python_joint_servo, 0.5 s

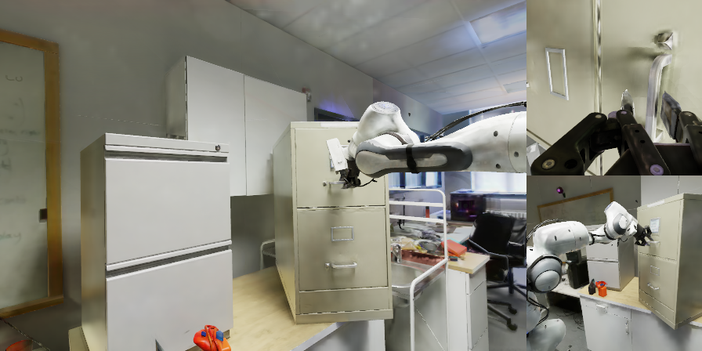R joints 56 -16 -68 -91 -35 134 117, 641 -289 535, 69 -39 -60, 51 -33 80, 30. Camera 43 514 555, 81 -58 2, -58 -81 -3
arm.servo_j([0.985, -0.278, -1.182, -1.587, -0.612, 2.345, 2.041])
arm.gripper.move(0.030)

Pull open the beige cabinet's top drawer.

arm.servo_j([0.951, -0.305, -1.134, -1.617, -0.651, 2.368, 2.056])
arm.gripper.move(0.001)
